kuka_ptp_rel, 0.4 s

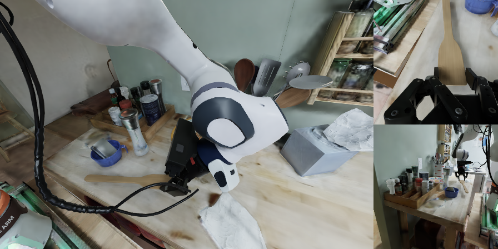R joints -46 30 -7 -111 15 94 8, 291 -285 56, -28 68 -68, 93 36 -3, 51. Camera 104 -494 448, 68 43 -59, 48 -87 -8

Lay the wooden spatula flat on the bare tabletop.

PTP_REL {A1 0.11, A2 -0.28, A3 -0.03, A4 -0.26, A5 0.14, A6 0.34, A7 -0.09}
GRIP(10.2)
